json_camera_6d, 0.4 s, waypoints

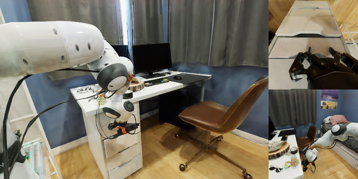R -139 287 1004, -32 57 76, -83 21 -51, 76. Camera 357, -7 -96 -28
{"arm": {"position": [-0.139, 0.287, 1.004], "rotation": [0.449, 0.795, -0.407, -0.834, 0.210, -0.510], "gripper": 0.076}}

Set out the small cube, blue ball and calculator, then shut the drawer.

{"arm": {"position": [-0.138, 0.297, 1.009], "rotation": [0.449, 0.790, -0.418, -0.839, 0.211, -0.501], "gripper": 0.075}}
